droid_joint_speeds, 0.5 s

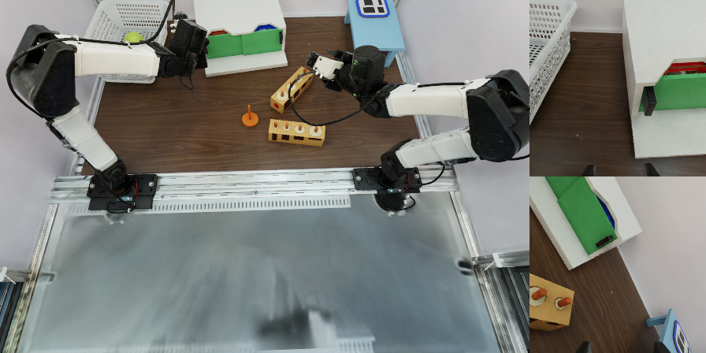R joints 34 68 23 29 10 -53, 324 -223 168, 88 37 -28, 43 -42 80, 39. L joints -42 98 60 -6 -41 -30, 397 193 143, 84 12 -52, 12 -99 -2, 29. Camera -291 -23 746, 39 -1 -92, -3 -100 0

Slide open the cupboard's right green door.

[0.06, 0.41, 0.31, -0.06, 0.12, 0.54, 0.62, -0.03, -0.61, -0.39, -0.20, -0.02, 0.01, 0.66]
